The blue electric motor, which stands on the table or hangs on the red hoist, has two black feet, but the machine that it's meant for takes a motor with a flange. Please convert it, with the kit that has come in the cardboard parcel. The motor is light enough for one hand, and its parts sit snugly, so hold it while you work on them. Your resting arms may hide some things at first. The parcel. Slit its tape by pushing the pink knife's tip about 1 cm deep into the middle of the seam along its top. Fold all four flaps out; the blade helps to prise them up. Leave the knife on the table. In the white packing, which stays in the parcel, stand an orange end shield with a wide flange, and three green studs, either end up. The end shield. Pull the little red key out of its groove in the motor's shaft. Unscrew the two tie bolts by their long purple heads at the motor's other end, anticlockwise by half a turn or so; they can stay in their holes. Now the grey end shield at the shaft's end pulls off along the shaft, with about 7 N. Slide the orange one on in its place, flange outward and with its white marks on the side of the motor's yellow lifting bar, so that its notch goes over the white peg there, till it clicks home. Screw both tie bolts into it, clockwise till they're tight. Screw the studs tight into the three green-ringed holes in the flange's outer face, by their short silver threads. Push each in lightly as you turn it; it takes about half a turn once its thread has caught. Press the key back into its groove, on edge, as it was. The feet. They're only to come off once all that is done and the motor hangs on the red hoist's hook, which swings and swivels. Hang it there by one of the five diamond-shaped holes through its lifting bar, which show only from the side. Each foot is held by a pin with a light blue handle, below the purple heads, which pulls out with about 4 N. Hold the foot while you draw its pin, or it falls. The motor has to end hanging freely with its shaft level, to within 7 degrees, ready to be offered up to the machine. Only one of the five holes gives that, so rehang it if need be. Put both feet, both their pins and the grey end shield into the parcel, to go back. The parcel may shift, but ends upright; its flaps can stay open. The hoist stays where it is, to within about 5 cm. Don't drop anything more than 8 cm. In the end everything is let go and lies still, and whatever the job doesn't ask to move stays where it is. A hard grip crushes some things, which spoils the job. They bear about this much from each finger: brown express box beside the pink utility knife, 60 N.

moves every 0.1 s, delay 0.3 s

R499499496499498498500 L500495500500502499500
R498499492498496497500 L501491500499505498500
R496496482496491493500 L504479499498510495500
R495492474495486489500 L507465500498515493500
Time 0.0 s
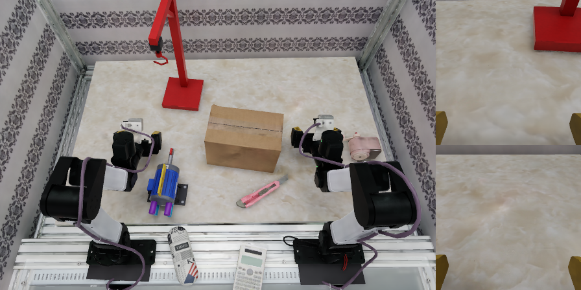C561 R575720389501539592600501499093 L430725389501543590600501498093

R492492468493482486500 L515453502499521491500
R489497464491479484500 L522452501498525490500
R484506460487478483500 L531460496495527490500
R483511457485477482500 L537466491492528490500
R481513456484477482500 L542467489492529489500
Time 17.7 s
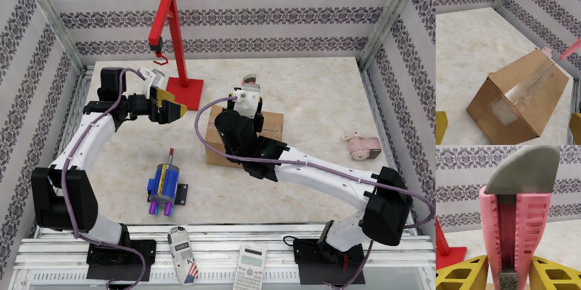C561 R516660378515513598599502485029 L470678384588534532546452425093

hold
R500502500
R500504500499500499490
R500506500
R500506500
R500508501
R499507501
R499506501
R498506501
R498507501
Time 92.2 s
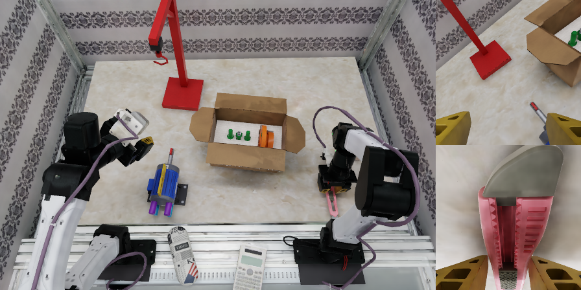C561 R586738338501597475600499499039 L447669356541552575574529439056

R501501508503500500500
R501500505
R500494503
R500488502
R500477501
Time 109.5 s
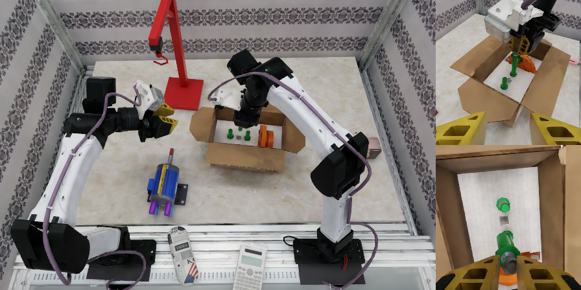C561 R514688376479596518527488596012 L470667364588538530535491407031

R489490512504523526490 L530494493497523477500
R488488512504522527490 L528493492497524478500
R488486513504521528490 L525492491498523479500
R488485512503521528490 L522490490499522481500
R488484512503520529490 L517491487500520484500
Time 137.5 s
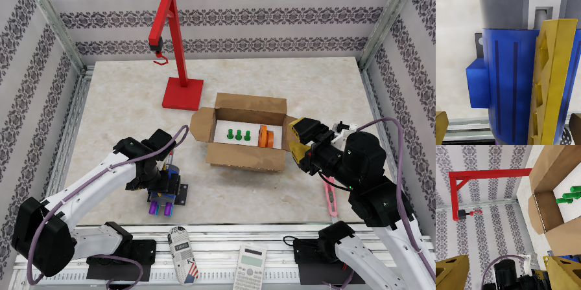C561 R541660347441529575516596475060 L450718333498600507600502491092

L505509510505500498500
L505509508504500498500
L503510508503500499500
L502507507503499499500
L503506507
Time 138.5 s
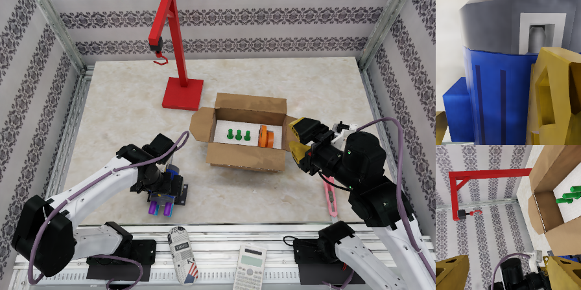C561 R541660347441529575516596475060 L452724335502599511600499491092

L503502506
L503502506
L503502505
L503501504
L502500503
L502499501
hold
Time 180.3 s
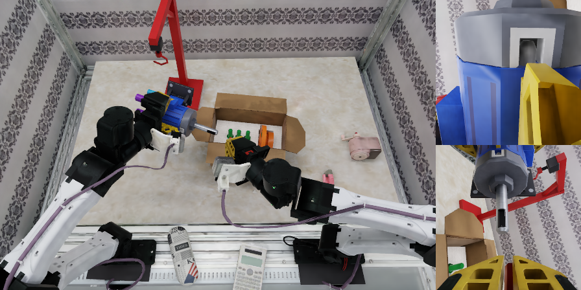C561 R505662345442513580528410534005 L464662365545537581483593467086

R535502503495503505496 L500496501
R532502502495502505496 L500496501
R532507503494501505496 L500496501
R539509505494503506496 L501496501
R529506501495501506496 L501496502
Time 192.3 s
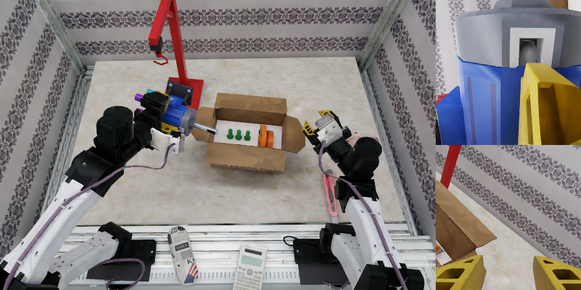C561 R561678372456504590578452540039 L464662365545537582483593467086

R465491481512490493500 L501497501
R465489482513491493508 L500497501
R466485483515492493508 L500497501
R465484484516492494500 L501497501
R465482486517492494507 L501497501
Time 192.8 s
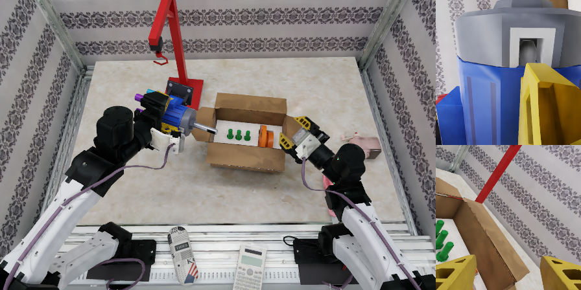C561 R543677364438500578563440550050 L464662365545537582483593467086

R465481488518492495506 L501497501
R467481489517493496500 L500497501
R465475490518492496500 L500497501
R464468490520491497500 L500497501
R467462492520492499500 L501497501
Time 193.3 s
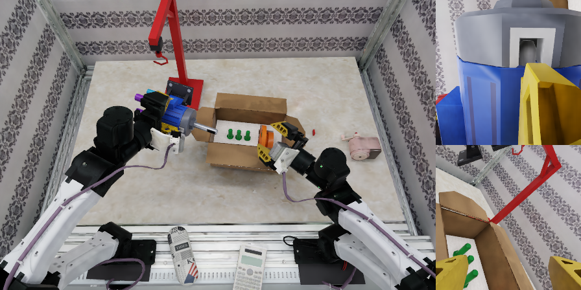C561 R526677357425499567547429552062 L464662365545537582483593467086

R467457493522491500500 L501497501
R468458494521490500500 L501497501
R470460494520490500500 L500497501
R473461493518490501500 L500497501
R477462493517490501500 L501497501
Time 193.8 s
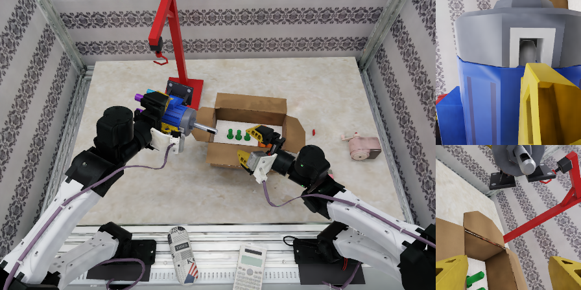C561 R511677353417502555531418549062 L464662365545537582483593467086

R480464493515490502500 L501497501
R483467492513490502500 L501497501
R485471491511491502500 L500497501
R487474491510492503500 L500497501
R486475491509491502500 L501497501
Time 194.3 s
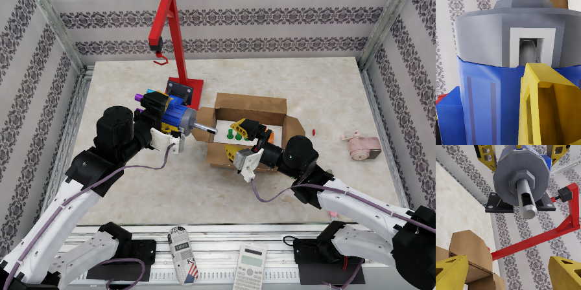C561 R503671354412500548522411540062 L464662365545537582483593467086

R485475492509490501500 L501497501
R487474492508491502500 L501497501
R491478492506493502500 L500497501
R494485492504494502500 L500497501
R495488493503495502500 L500497501
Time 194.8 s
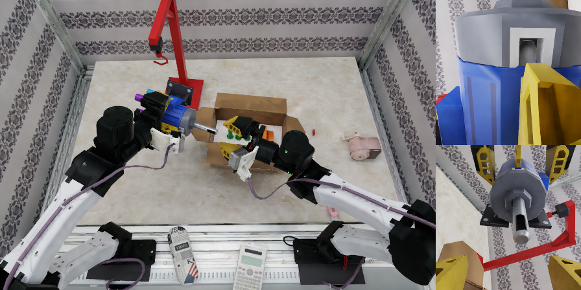C561 R498668354410498543518408534062 L464662365545537582483593467086

R496487493503495502500 L501497501
R496487494503496502500 L501497501
R497487495503496502500 L501497501
R498491496502498502500 L500497501
R499495497 L500497501
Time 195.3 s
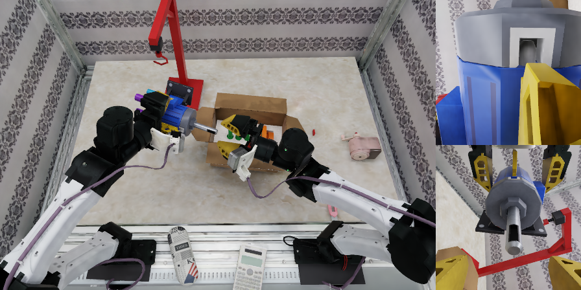C561 R497666353408497540517407532062 L464662365545537582483593467086

R500498499 L501497501
R501498500 L501497501
R501498500 L501497501
R501498500 L500497501
R501498500 L500496501
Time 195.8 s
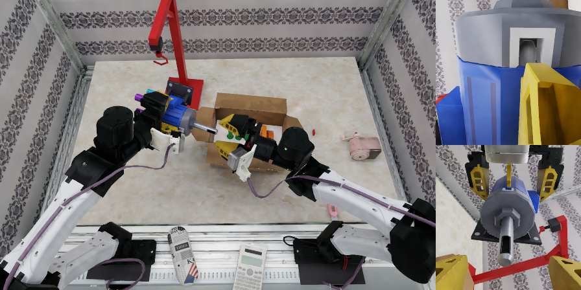C561 R496664351407495537517407532062 L464662365545537582483593467086

R501498500 L501497501
R501498500 L501497501
R501498500 L501497501
R501498500 L500496501
R501498500 L500496501
L501496501
L501496501
L501496501
L500496501
R495500502 L500496501
R490500503 L500496501
R479500508 L501496501
R472500513499502499500 L501496501
R476499515499503499500 L501496501
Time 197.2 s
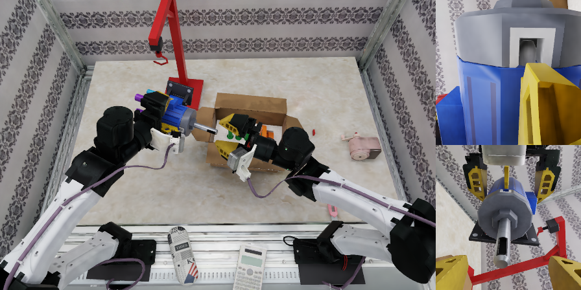C561 R496663351407494537518407531062 L464662365544537582483593467086

R481497515500505500500 L500496501
R484497515500505500500 L500496501
R486499514500504500500 L501496501
R487500513500504499500 L501496501
R489501513500504500500 L501496501
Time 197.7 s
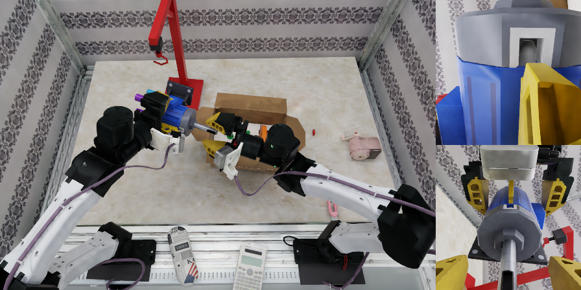C561 R488663352406495535517407532062 L464662365544537582483593467086

R490500511501503500500 L500496501
R491501511500503499500 L500496501
R491501511500503499500 L501496501
R489500511501503500500 L501496501
R490503511500503499500 L501496501
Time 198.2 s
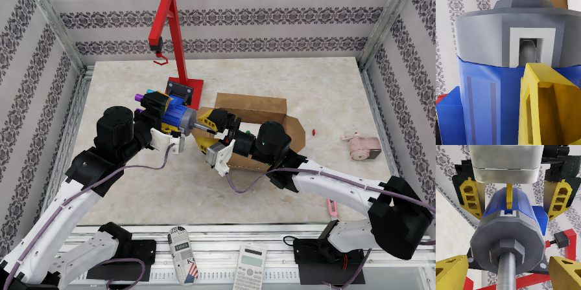C561 R484663354407495536517407532062 L464662365544537582483593467086

R490504510500503499500 L500496501
R491501510500503499500 L500496501
R493500509 L501496501
R495501509 L501496501
R496504509 L501496501
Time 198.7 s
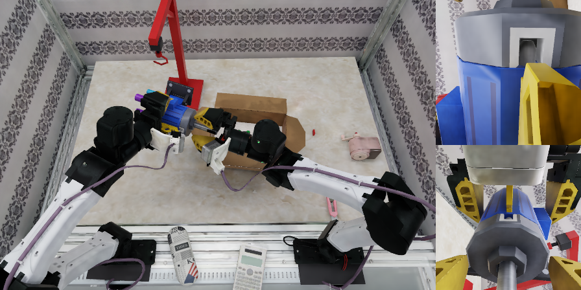C561 R481663355407495536517407532062 L464662365544537582483593467086

R496504508 L500496501
R496504508 L500496501
R497503507 L501496501
R499503504 L501496501
R499502503 L501496501
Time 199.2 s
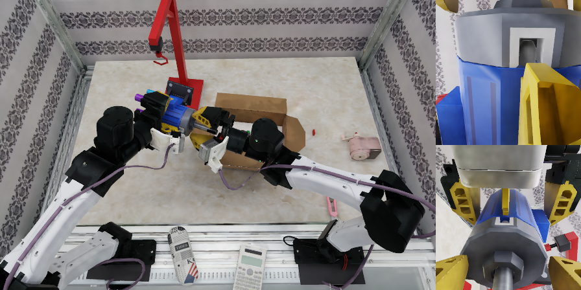C561 R480662356407495537518407532062 L464662365544537582483593467086

R500502502 L501496501
L502496501
L502496500
L502496500
R500501500500500500495 L502496501
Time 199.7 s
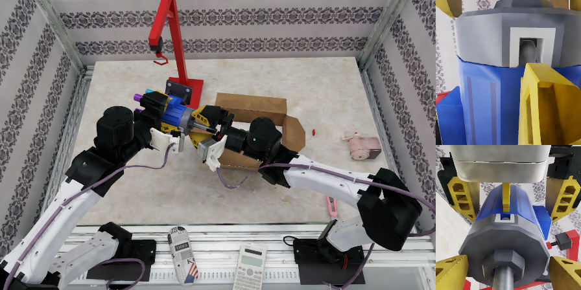C561 R479662358408495538518407531062 L463662365543537582483593467086

R500501500500500500495 L502496501
R500501500500500500490 L502496500
R500501500500500500490 L502496500
R500502499499499499490 L502496500
R499504499499499499490 L502496501
R499503498499499499490 L502496500
R500502498499499499490 L502497500
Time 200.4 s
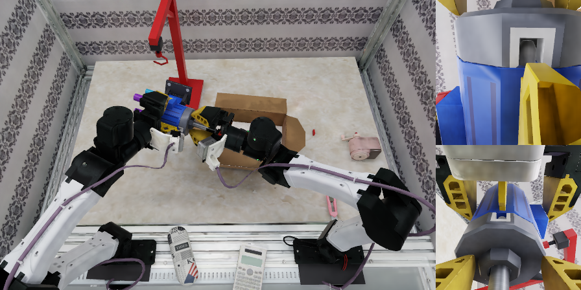C561 R479662358408494539519407530049 L463662365543537583483593467086

R500501498500499499490 L502498500
R500501498500499500490
R500499498500499500490
R500499498500499500490
R500499499500499500495
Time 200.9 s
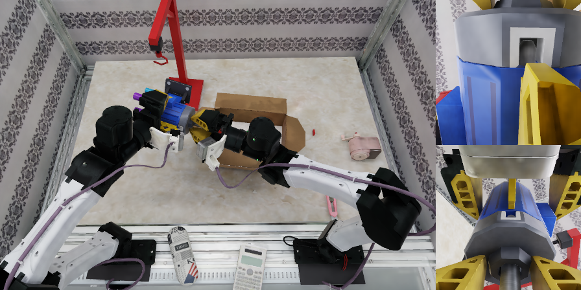C561 R479663358408496539518407531032 L463661366543535583484594468086

R500499499500500500495
R503499498500500500495
R506499497500500500505
R510500495
R513500494
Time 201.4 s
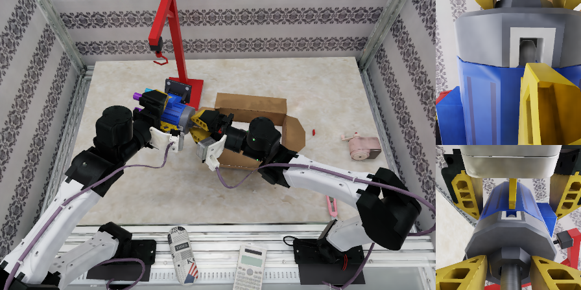C561 R479663358408496539518407531032 L463661366543535583484594468086

R515500493
R516501492
R517502492 L496500502
R518502492 L494500503501497501490
R519502493 L493500504501496501490
R520503494 L492500505501495501490
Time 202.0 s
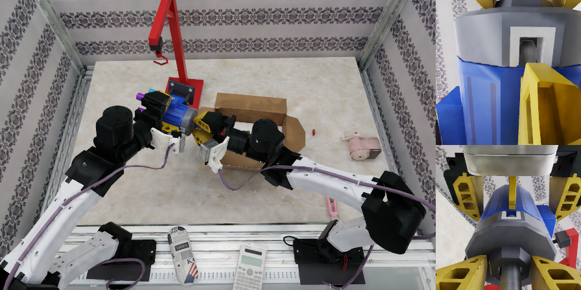C561 R481663356408496539517407531032 L465661365547535581484594469086

R518503497 L489500506501493502490
R518504498 L487500508501492502490
R518504499 L485500508501491502490
R515503498 L489500506501493502490
R514502495 L495500503501497501490
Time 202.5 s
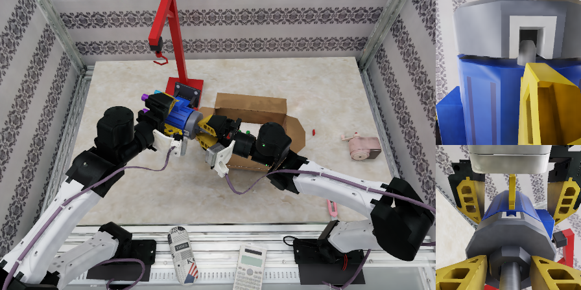C561 R484662354407495537517407531032 L467661363551535578484594469086

R513501493
R512501493
R509500494
R507500495
R506500495
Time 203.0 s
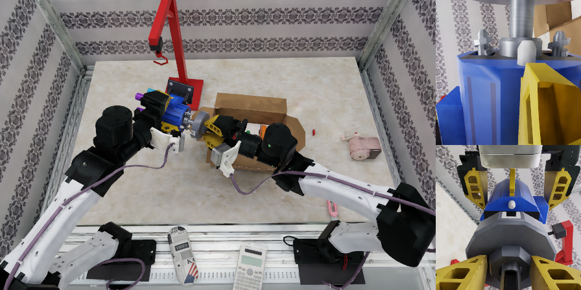C561 R488663354408496540517407531032 L464661365546535582484594469086

R506500495
R506500495
R505499495
R502499496
R500499497
R499499497
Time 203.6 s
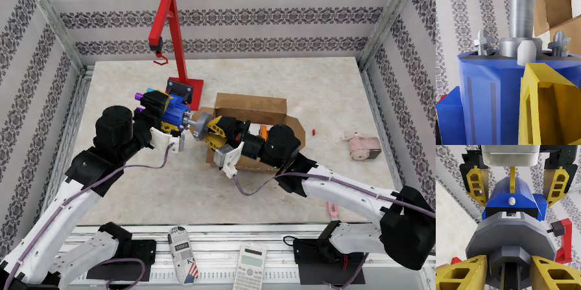C561 R490663354408496540517407531032 L464661365545535582484594469086

R499499497
R499499497
hold
hold
hold
R504499498500499501490
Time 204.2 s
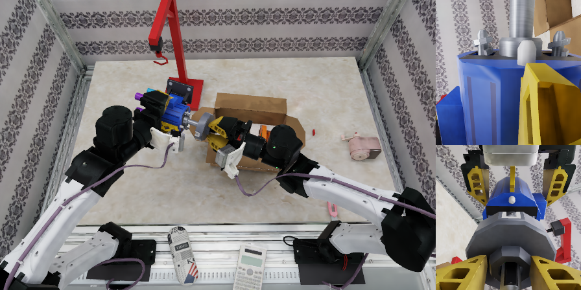C561 R490664353408496540517407531032 L464661365545535582484594469086

R507499497
R515499493
R521499490
R526499488
R528500488
R526500490493501499490
R525503496487504498490
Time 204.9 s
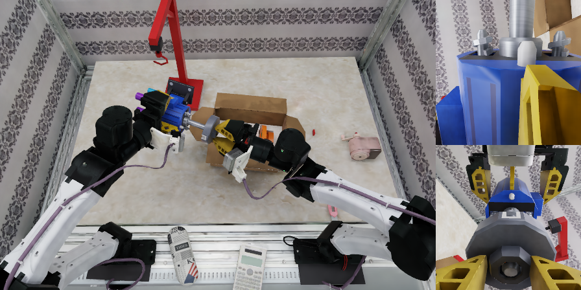C561 R496664351408495539518406530032 L464661365546535582483594469086

R523506501479507497490 L502501499
R523512506473509495490 L502501499
R523515508469511494490 L502501499
R524512508468513495490 L502501499
R526508506469514496490 L502501499
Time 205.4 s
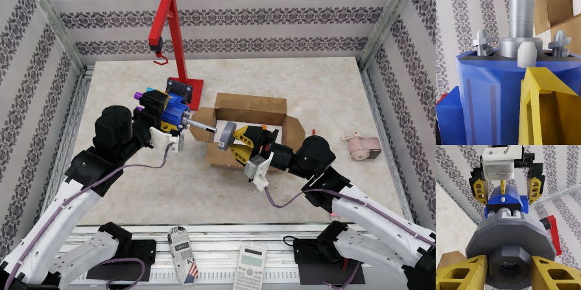C561 R506660344407495537519409537032 L463661366545535582484594469086

R528508506469515497490
R531511506469517497490
R532514505469518496490
R534516503470518496490
R535517503470519496490
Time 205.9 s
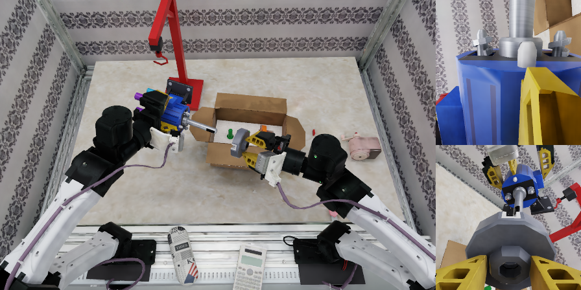C561 R514664341410512542520426564032 L463661366545535582484594469086

R536518502471520496490
R535519499471520496490
R536520497472520496490
R537521496473520496490
R538522496473521496490
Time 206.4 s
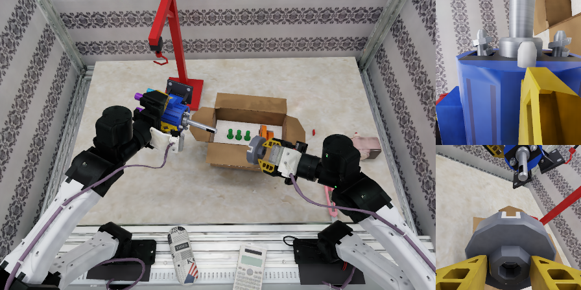C561 R524669339417529548529450582032 L463661366545535582484594469086

R536523493473520497490
R534523490474519497490
R533523488474518498490
R532524487475518498490
R532523486475518498490
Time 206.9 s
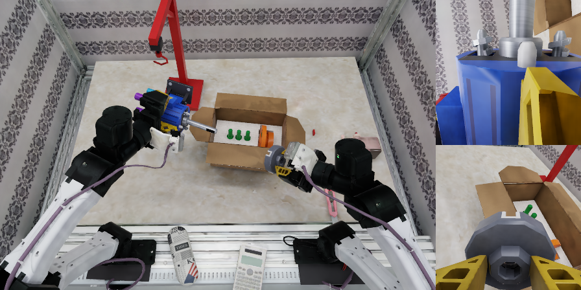C561 R537677337429545553547475584032 L463661366545535582484594469086

R529523484476517498490
R528524483476517498490
R527525483476517498490
R526526483476518498490
R525527483475518497490
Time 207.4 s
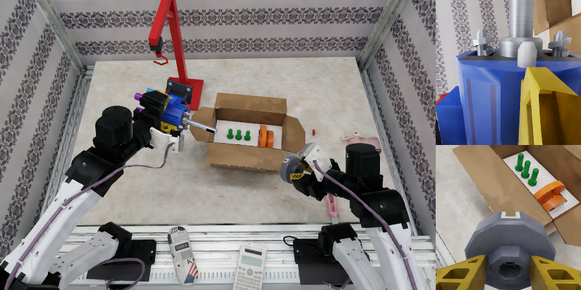C561 R548687334441561554566498575032 L463661366545535582484594469086

R524530483474518497490
R524534485473519497490
R525537485472521496490
R525540485472522495490
R525539485472523494490
